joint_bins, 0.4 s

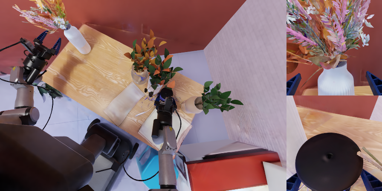R joints -18 -54 41 -85 8 10 -25, 496 -288 75, 81 23 -53, 27 -96 0, 84. L joints -3 19 42 -75 -59 -46 16, 456 490 257, 99 -5 12, -5 -100 0, 95. Camera 290 -219 850, 18 10 -98, 48 -88 0

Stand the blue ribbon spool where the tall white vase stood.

117 137 133 146 127 123 127 208 128 128 128 128 128 128 128 239
